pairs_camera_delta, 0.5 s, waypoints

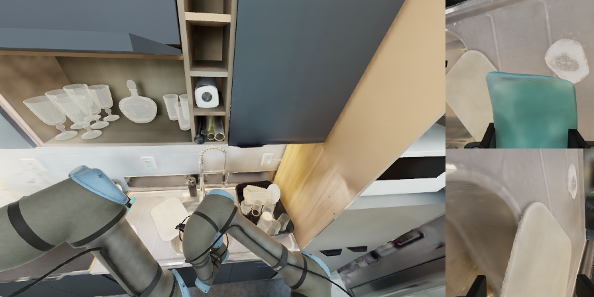R -272 532 926, -80 21 56, -47 -81 -37, 88. L -571 340 845, 29 77 57, -96 19 23, 67. Camera 1157, 3 -79 -61

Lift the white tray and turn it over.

R: position x=-56 y=+5 z=+29 rotation rx=+0.6 ry=-0.6 rz=-0.4 | L: position x=+0 y=+0 z=+0 grip=-40
